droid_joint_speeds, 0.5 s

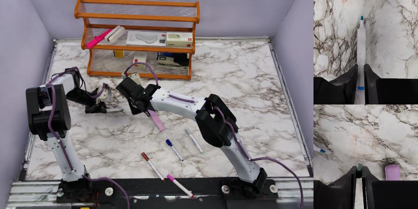R joints 55 133 107 -34 17 29, 338 119 44, 51 23 -83, 36 -93 -3, 11. L joints 8 113 72 -54 48 101, 340 257 34, 2 -74 -67, -100 -2 -2, 12. Camera -159 46 962, 49 -1 -87, -2 -100 0

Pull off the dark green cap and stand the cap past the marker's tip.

[-0.01, -0.01, -0.02, 0.02, 0.00, 0.00, 1.00, 0.00, -0.01, -0.01, 0.01, -0.01, -0.02, 1.00]
